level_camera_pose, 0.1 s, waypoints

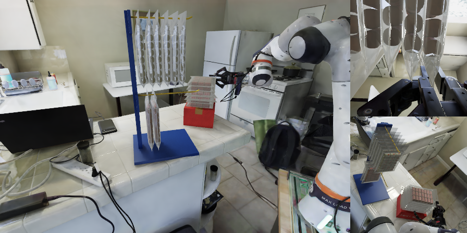R 224 223 1062, -98 -1 20, 1 -100 -3, 16. Camera 466, 0 42 91, 100 0 0
R556556515402499520501400497016

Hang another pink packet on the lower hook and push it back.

R556556517403501523499400500016
